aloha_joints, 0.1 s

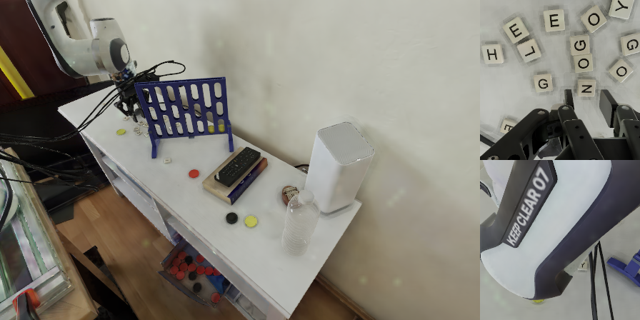R joints 15 46 12 -118 -31 162 -41, 472 281 27, 0 0 -100, -100 -8 0, 34. Camera 182 -579 569, 50 51 -70, 70 -71 -3
[0.257, 0.809, 0.210, -2.060, -0.542, 2.821, -0.713, 0.38]

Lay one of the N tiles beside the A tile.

[0.253, 0.810, 0.214, -2.060, -0.539, 2.813, -0.711, 0.37]
